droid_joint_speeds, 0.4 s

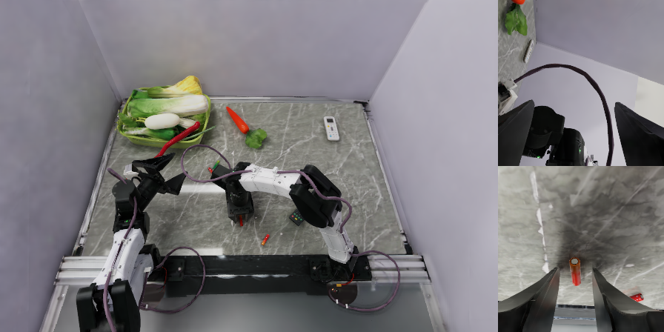R joints 57 121 87 -56 0 50, 178 24 13, 0 1 -100, 14 -99 -1, 38. L joints 9 45 11 28 34 -106, 278 229 208, 91 -42 -7, 20 27 94, 89. Camera -181 20 953, 52 -3 -85, -1 -100 2

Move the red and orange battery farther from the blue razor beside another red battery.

[0.00, -0.03, 0.09, -0.12, 0.00, -0.01, 1.00, 0.00, 0.00, 0.00, 0.00, 0.00, 0.00, 0.00]
